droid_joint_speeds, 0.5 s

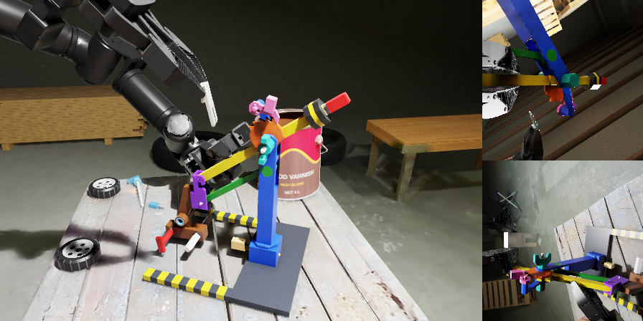R joints 42 -142 -60 -140 14 30 79, 451 -114 359, 67 -16 -73, 29 95 6, 22. L joints 116 150 76 -57 130 7 -74, 509 -16 204, 17 -90 40, -53 26 81, 16. Camera 424 -588 467, 16 90 -41, 99 -17 0

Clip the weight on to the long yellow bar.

[0.09, -0.01, -0.15, 0.02, 0.16, -0.01, 0.21, 1.00, 0.00, 0.00, -0.01, 0.00, 0.00, 0.00, 0.00, 1.00]
